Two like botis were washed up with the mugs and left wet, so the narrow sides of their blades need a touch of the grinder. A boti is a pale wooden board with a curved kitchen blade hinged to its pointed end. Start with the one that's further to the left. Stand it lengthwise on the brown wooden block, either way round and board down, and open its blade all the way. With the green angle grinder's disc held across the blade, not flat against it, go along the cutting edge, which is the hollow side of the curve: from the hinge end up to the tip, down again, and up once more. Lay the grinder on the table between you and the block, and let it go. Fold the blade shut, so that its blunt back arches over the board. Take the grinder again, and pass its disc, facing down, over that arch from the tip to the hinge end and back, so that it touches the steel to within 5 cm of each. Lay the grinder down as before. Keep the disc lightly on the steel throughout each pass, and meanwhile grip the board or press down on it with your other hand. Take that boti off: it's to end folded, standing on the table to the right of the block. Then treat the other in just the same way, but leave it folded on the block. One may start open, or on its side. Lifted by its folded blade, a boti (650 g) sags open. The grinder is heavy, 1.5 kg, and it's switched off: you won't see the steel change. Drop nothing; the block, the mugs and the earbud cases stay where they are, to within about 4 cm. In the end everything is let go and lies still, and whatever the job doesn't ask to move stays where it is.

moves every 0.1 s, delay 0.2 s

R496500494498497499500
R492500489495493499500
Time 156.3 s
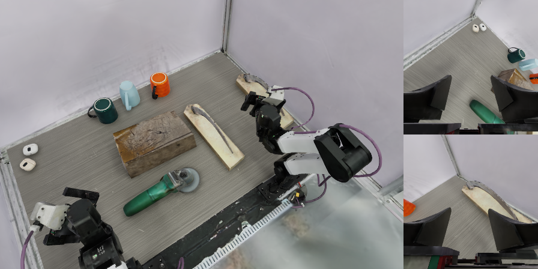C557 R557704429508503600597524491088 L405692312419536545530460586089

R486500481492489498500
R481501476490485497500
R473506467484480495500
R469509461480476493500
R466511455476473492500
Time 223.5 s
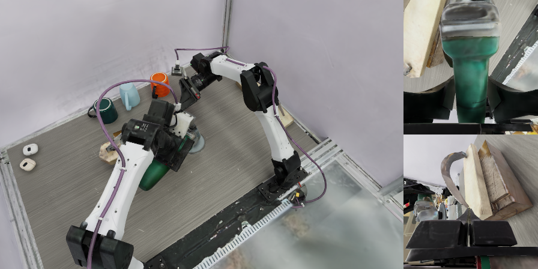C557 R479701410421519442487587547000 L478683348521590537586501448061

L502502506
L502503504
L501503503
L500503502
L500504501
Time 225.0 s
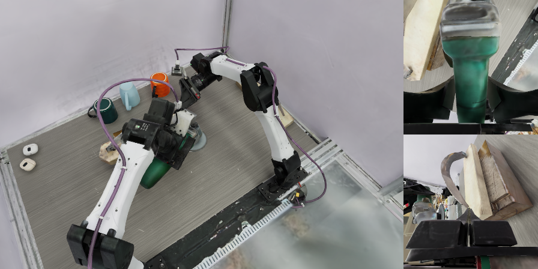C557 R479701410421519442487587547000 L479683350523589539585501448061

hold
R501508500 L498496516506499502490
R501514499 L495493533511498504490
R501518500 L493490549517498506490
R500518500 L490486561521497508490
R499514502 L487485565524496509490
R499512502 L484483565525495509490
R499512502 L484492551521495508490
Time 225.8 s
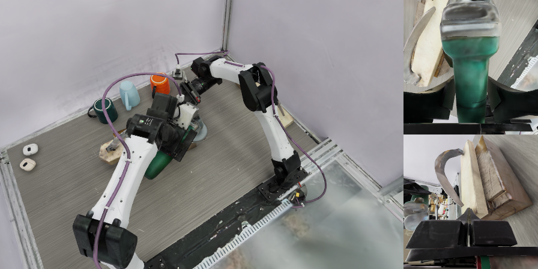C557 R479706410421519442487588545000 L480683360521586546585507448061

R499512502 L486501538517495506490
R500512502503499498500 L488500526514495505490
R500512502503499498500 L490500517511496504490
R499512502503499497500 L490495511508496504490
R499511502504500497500 L490490511509496504490
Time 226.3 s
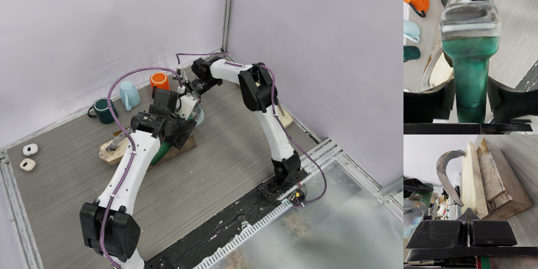C557 R479706410420516442485588545000 L478685373517580557585517450061

R499510502505500497500 L490488512510496503490
R500510503505500497500 L490488512510496503490
R500510503505500497500 L491488511509496503490
R500509503505500497500 L493487510508497502490
R500510503505500497500 L496485510508498500490
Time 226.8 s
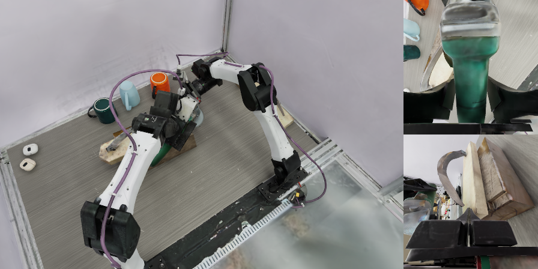C557 R480706410420514441485589543000 L477688373515581557585519451061

R500509503505500497500 L498485509508499499490
R500509504505500497500 L501485509508499498490
R500509503505500497500 L502485509508500498490
R500509504505500497500 L504485509508500498490
R500509503504500498500 L504486509507500498490
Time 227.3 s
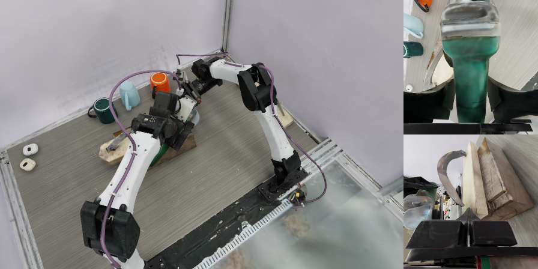C557 R480706410420515441485589543000 L475688373511581558585522453061

R500509503504500498500 L504489510507500498490
R500509503504500498500 L504492510506500498490
R500509503504500498500 L504494511505500498490
R500509503504500498500 L504495511505500498490
R500509503504500498500 L504495511505500498490
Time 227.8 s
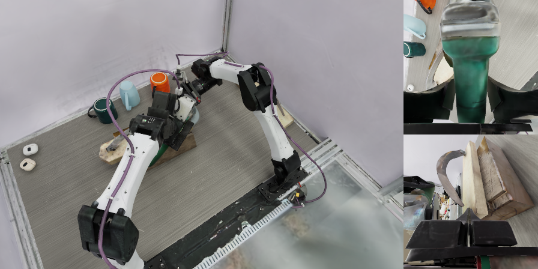C557 R480706410421515441485589543000 L475686373511579560586523453061

R500509503504500498500 L504495511505500498490
R500509503504500498500 L504495511505500498490
R500509503504500498500 L504495511505500498490
R500509503504500498500 L504495511505500498490
R500509503504500498500 L504494511505500498490
R500509503504500498500 L504494511505500498490
R500509503504500498500 L506507526509502497490
R500509503504500498500 L508520542514504496490
R500509503504500498500 L504527537512502497490
R500509503504500498500 L500527528508501498490
R500509503504500498500 L496519519505500499490
R500509503504500498500 L496513517504500500490
R500509503504500498500 L491493509504496499490
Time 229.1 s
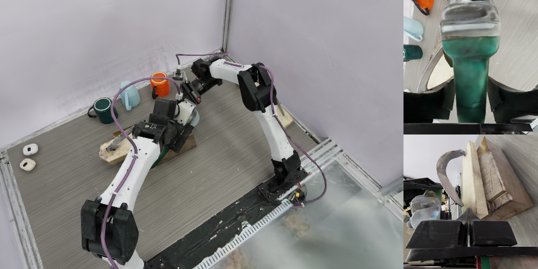C557 R480706410421516441485589543000 L475694376513577562585523453061

R500509503504500498500 L485475501504493499490
R500509503504500498500 L481471495502491497490
R500509503504500498500 L477467489501489496490
R500509503504500498500 L472464482499486495490
R500509502503500498500 L469464478498484494490
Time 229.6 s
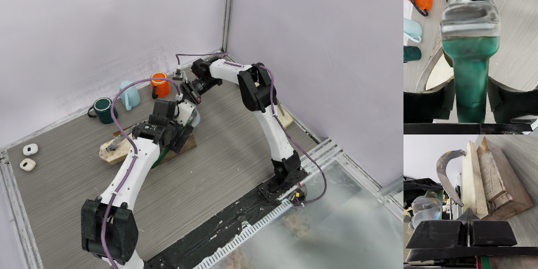C557 R480706410421516441485589544000 L475694375514577562586522453061

R500509502503500498500 L466466474497482494490
R500509502503500498500 L466471472496482494490
R500509502503500498500 L467482468493482494490
R500509502503500498500 L469492465491483493490
R500509503503500498500 L470498467491481488490
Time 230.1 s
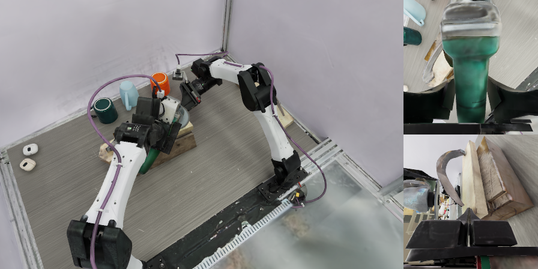C557 R480706410421516441485589544000 L467686368512578561592514464061

R500509503503500498500 L472502468492480483490
R500509503503500498500 L470506474496479481490
R500509502503500499500 L471509480501479481490
R500509502503500499500 L475514482503480482490
R500509502503500499500 L477518485504482482490
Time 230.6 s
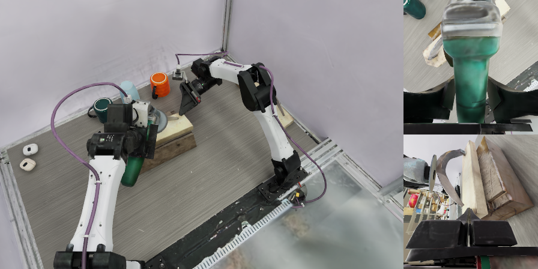C557 R479706410421516441485589544000 L453680356507579562599500489061

R500509502503500498500 L477521487503481482490
R500509502502500498500 L476523489502479482490
R500509502 L476521496501476482490
R500509502 L478520500501474482490
R500509502 L480519505501476482490
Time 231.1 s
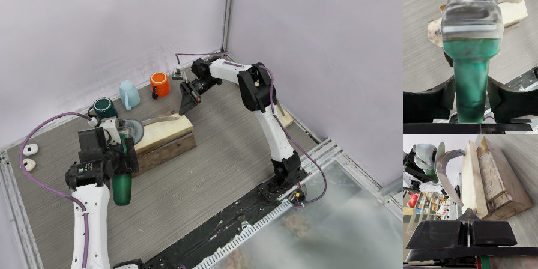C557 R479706410421516441485588544000 L441686345502576566597483517062

R500509502 L481520507501477483490
R500509502 L481524508499480484490
R500509501 L482529509498482484490
R500509501 L481533509496483488490
R500509502 L478537510494483492490
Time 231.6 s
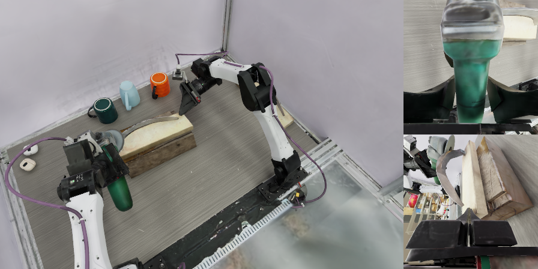C557 R479706410421516441485588544000 L433692342494577564583469545062

R500509502 L481537509493487494490
R500509502 L484536509493491495490
R500509502 L490524509495496496490
R500509502502500498500 L497514509496500495490
R500509502503500498500 L508499512498503495490
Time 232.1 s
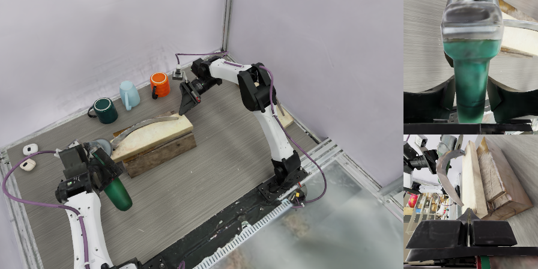C557 R479706410421516441485588544000 L426698341486579559572467561062

R500509501 L516488514498504495490
R500509502 L521481516499504496490
R500509502 L523476519500504498490
R501509502 L525478521498503501490
R501509502 L527481520496502505490
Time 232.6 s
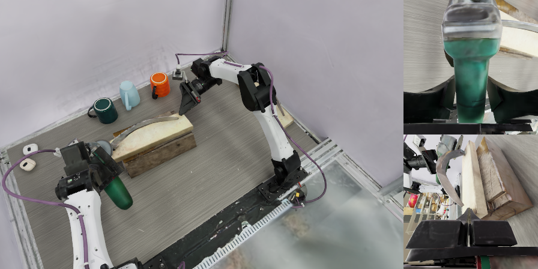C557 R479706410421516441485588544000 L428695341485580557571468563062

R500509502 L530483520494501508490
R500509502 L531486520493501510490
R500509502 L531490520491500512490
R501509502 L530493519490498514490
R500509502 L530498521491507516490
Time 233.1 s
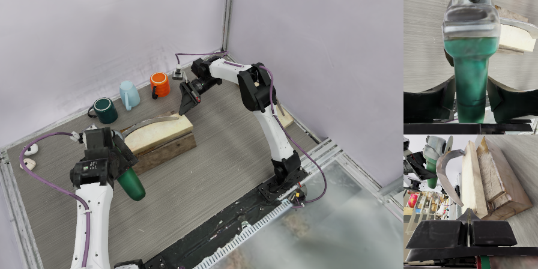C557 R479706410421516441485588544000 L440685345480580557577477560062

R500509502 L529501523492516518490
R500509502 L525505524492524519490
R501509502 L523507525491529520490
R500509502 L523508531493530520490
R500509502 L525509536496531520490
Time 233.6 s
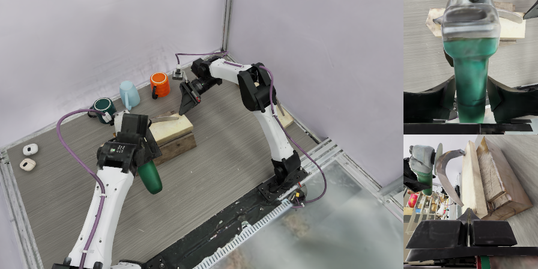C557 R479706410421516441485588544000 L455681351480579558589489544062

R500509501 L526515540498531521490
R501509502 L527521543500531521490
R501509502 L528525545502534517490
R501509502 L529527547503537512490
R500509501 L523530547504535510490
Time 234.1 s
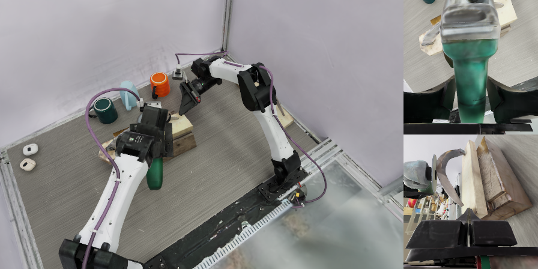C557 R479706410421516441485588545000 L464682358486578561599509510062

R500509501 L519534547504532509490
R500509501 L516536544503528509490
R501509502 L512536542502525508490
R501509502 L510535540502521508490
R501509502 L508534537502518507490
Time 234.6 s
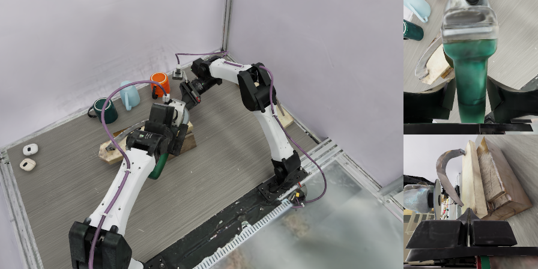C557 R479706410421516441485588545000 L472687367503575566595517476062

R500509501 L506527534502514505490
R500509501 L506521532502512503490
R500509501 L500515523499506503490
R501509502 L496508516498501502490
R501509502 L497489510498500502490
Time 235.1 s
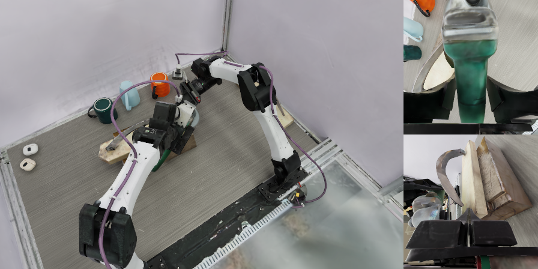C557 R479706410421516441485588545000 L476695375514575564586522454062

R501509502 L500475506497501502490
R501509501 L499457499498498502490
R500509501 L498445494501496502490
R510484506 L496443489501495501490
R520459510 L493442487501494500490
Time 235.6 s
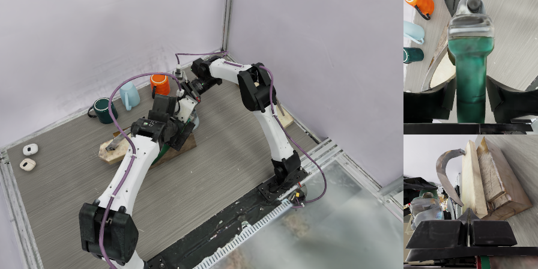C557 R479706410421516441485588545000 L476687375515577562585522452062

R519460509 L496458491501496499490
R518463504497502500500 L499475497
R513467492489502502500 L500494502
R505468486487502503500 L501501503
R502466486487502505500 L501500505
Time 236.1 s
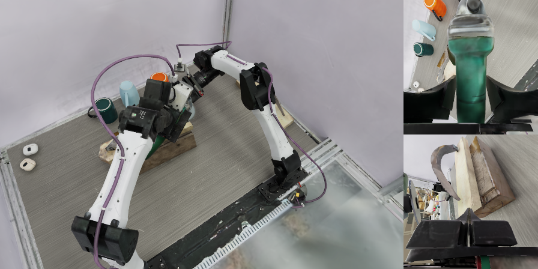C557 R483705416422528444488581557000 L474670371513576564587523456062

R500466487487502505500 L502497508
R499464488488502506500 L503496511503499500490
R497464490489502507500 L503495511504499500490
R496466493492502508500 L503496511504500500490
R496470496494502509500 L503498511503500500490
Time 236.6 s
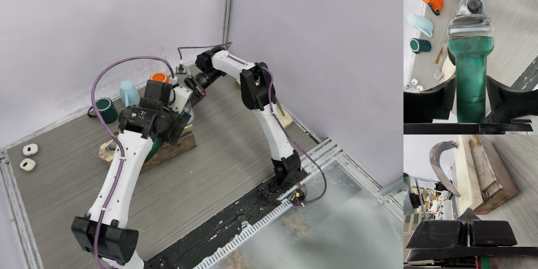C557 R485705414424529442492585552000 L474671368511578561587522456062

R496479498496501508500 L503500511
R496489500497501506500 L502500510
R496497501498500503500 L502498508
R497501502 L501496506504500499490
R498503503 L501495506504500499490
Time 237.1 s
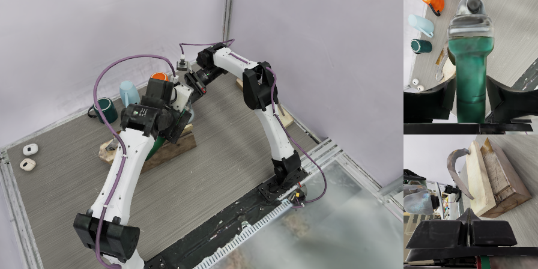C557 R485696413421521442489587547000 L474671370511578561587522457062

R499505502 L501495506504500499490
R499506502 L501494506504500499490
R500507502 L501495506504500499490
R500507502 L501495506504500499490
R500507501 L501495506504500499490
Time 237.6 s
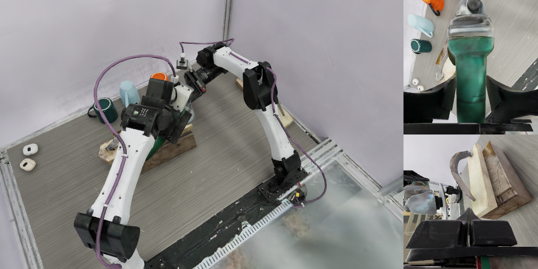C557 R484695413421519442487587547000 L474671370510579561587522456062

R500507500 L501495506504500499490
R500506500 L501495506504500499490
R501504500 L502495506504500499490
R501503500 L502495506504500499490
R501502500 L502495506504500499490
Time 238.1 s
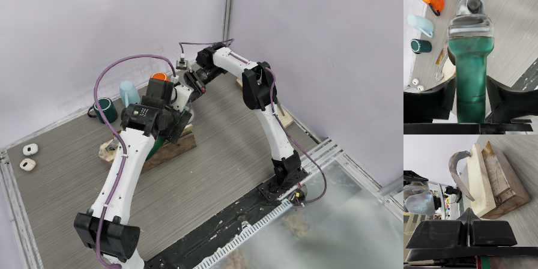C557 R484696413421519442487587547000 L474671370510579561587522456062

R501502500 L502495506504500499490
R500502499 L502495506504500499490
L502495506504500499490
L502495506504500499490
R501502500 L502494506504500499490
L502493506504500499490
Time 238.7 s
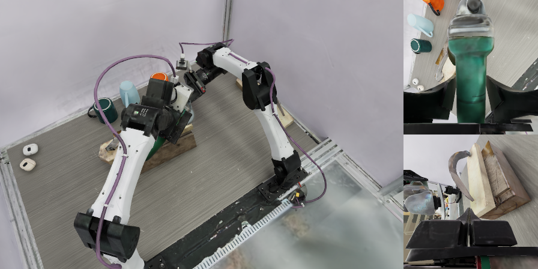C557 R484696413421519442486587547000 L474671370510579561587522456062

L502493507504500499490
L502493507504500499490
L502493507505500499490
L502493507504500499490
L502493507504500499490
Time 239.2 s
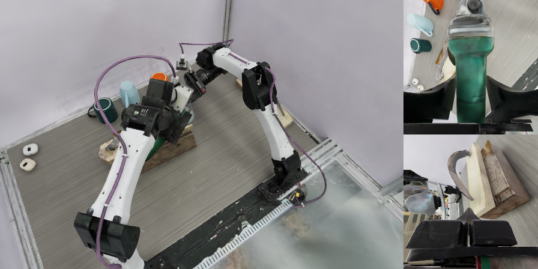C557 R484697413421520442487587547000 L474672370510579560587522456062

L502493507504500498490
L502493507504500498490
L516495489503504487490
L530497471502509477490
L534507458501513471490
L535511452501516469490
L529518469510518473490
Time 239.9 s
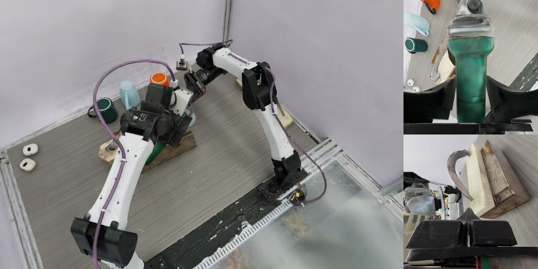C557 R484697413421520442487587547000 L476674365516579559588516455062

L524525489519520476490
L516535506524519479490
L512539514527520482490
L511539515527519483490
L513535513526520484490
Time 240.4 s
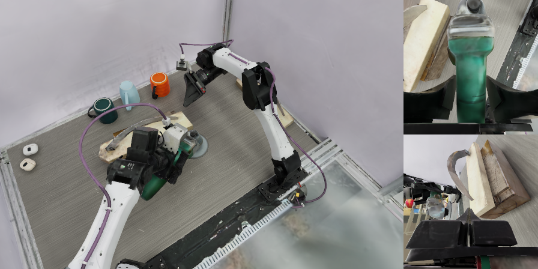C557 R484697413421520442487587547000 L478690346540571558583499444062

R501498497508499504514 L516535512521518485490
R501498494516497507510 L518537512517516486490
R502495493524496510520 L520533514515514487490
R500485494532495514509 L520534515513513488490
R499481493536494516518 L519531512510512489490
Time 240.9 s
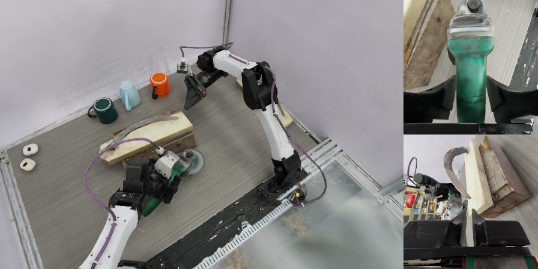C557 R485700412421520442488587547012 L474714343546564561581499441062

R497483493537493516511 L519528508507511490490
R496488494537493515518 L519520504506511490490
R496493495536493515511 L519514503505512490490
R497494496535494514518 L518511501505511490490
R497492497536494515511 L518513498503511490490
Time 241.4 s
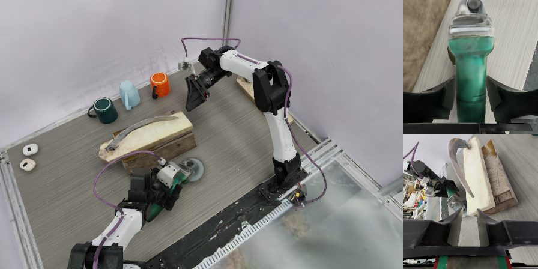C557 R487697407421530446474563573038 L474731342547563562580498440062

R496489498536494515518 L517517492500510491490
R495488498537493516511 L516523486495510491490
R494488498537493516518 L514526479492509492490
R494490498536493515511 L513531474489509492490
R493490498536494515518 L511537464484508494490
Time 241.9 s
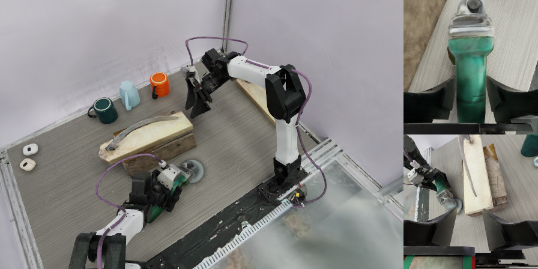C557 R489698403420537453463532587064 L474734343548562562580498440062

R491489498536494515511 L509544456479507494490
R483491495533495514513 L506549449475505497527
R475492494529495512506 L502555441471504499527
R467494493521497510500 L503534453475504499526
R463496494515498507500 L502520458475503499500
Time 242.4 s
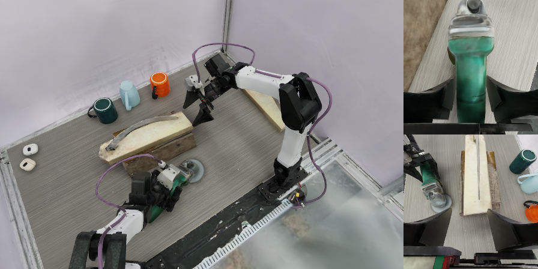C557 R488698398419542460455497589086 L474734344548560564580500440074

R463497494510500506500 L501506463474503504500
R462498494507502504500 L500505465471503508500
R468508496504503503500 L499512467468502511500
R474518498502503502500 L499524466464502512500
R483516503502503501500 L497554455459502511500
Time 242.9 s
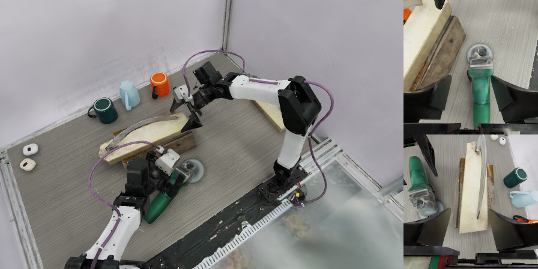C557 R478698393418542462451481585088 L475713353548548573580510440089

R489509505502503501500 L494576448457501509500
R491500505503502502500 L493593443456502507500
R492497504502501503500 L494596443457502506500
R493497502502500503500 L495591446459502505500
R494498502 L496589447460502505500
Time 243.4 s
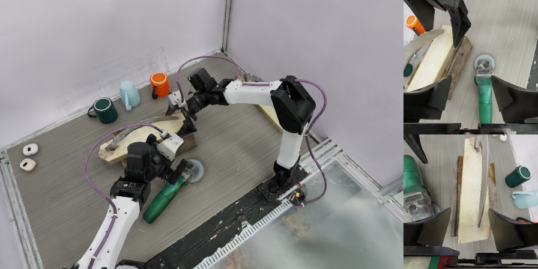C557 R473704392417543464453481586088 L476697357545548575580517442089

R495499501 L496586449461502505500
R496500500 L496576453465502504500
R498502500 L497558460471502503500
L498537468479502502500
L499523475484501501500
